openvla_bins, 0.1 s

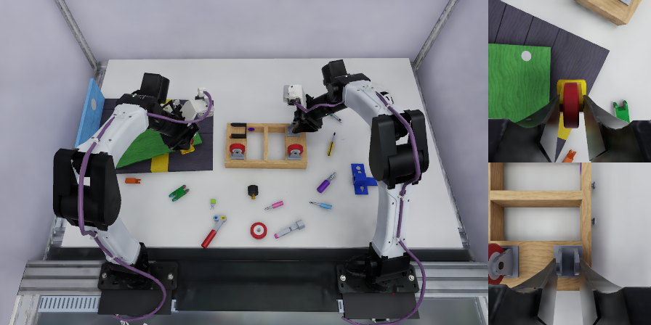R 152 -109 1061, -74 28 61, 3 -90 44, 23. L -164 -59 1004, 52 17 84, 44 79 -43, 26. Camera 955, -2 -48 -88

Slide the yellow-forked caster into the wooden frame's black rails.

128 128 128 129 128 128 35 135 126 134 128 133 135 35
